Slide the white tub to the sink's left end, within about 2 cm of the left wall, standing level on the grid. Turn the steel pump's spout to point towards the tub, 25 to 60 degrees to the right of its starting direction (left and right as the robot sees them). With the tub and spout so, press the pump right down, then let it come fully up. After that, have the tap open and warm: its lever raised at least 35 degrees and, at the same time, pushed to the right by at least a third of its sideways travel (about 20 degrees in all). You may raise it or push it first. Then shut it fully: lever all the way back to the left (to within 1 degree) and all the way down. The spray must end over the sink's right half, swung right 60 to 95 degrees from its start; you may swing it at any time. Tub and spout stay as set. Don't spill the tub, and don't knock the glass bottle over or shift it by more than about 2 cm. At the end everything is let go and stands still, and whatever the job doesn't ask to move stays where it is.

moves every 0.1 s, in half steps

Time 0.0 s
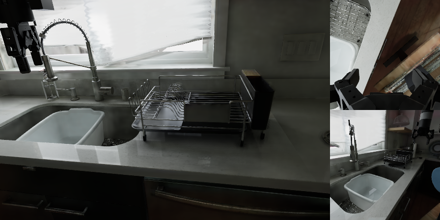C524 R414527385500600502520502402085

R493502510503496497500
R486506522507492494500
R467514551515480485500
R453520574520472478500
R433528602529460469500
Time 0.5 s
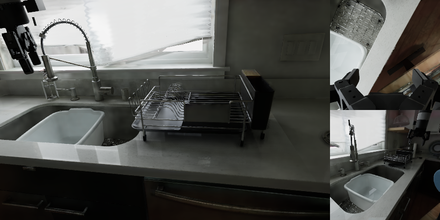C524 R408529395510599513533509406085

R425532614534454467500
R417534623537450464500
R419534624535450465500
R417534623535452465500
R418538621535452465500
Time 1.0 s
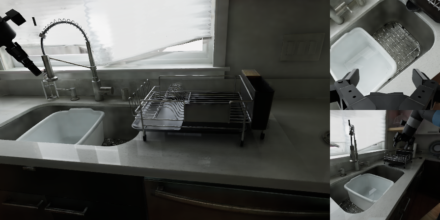C524 R391535423526585547568518429085

R418538621535452463500
R418538621534452462500
R418538621533452464500
R416540621533452464500
R426538607529456467500
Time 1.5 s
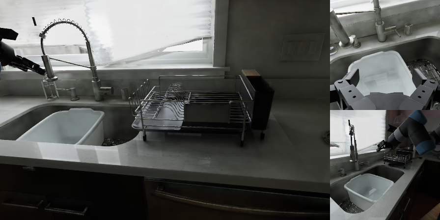C524 R373541452524559577593509464085

R433534595526460470500
R455522564518472479500
R466516544512482488500
R485508515504492495500
R492506508
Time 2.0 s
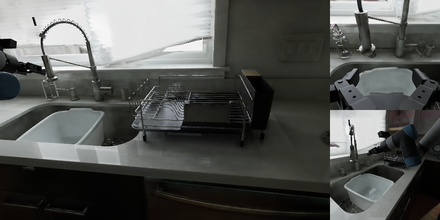C524 R365545464517547587598500481085

R498504499
R498504499
R498504499
R498504499
R500504500
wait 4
R497500507500502500500
R495498517
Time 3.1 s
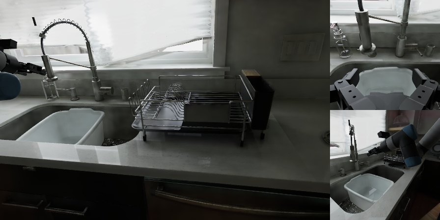C524 R365545464517547587598500481085

R487494545502506501500
R482492566503510499500
R475488600503516499500
R469484617503518499500
R471486623504516500500
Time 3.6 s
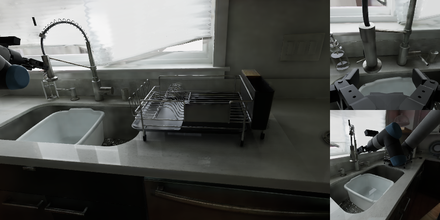C524 R360543483525546585596500472085

R477492614504514500500
R495508598503508499500
R506520587
R517528566
R520526554
